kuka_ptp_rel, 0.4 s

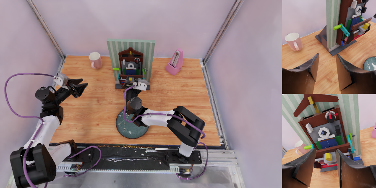R joints 59 101 53 71 62 1, 353 -10 268, 98 -8 18, -1 -94 -34, 44. L joints 15 60 28 37 52 -3, 332 253 255, 80 -60 4, -60 -80 -1, 38. Camera -120 -49 917, 50 -1 -86, 1 -100 2

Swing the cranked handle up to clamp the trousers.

R: PTP_REL {A1 -0.09, A2 -4.25, A3 -3.95, A4 -11.74, A5 0.17, A6 24.75}
R: GRIP(44.3)
L: GRIP(37.7)
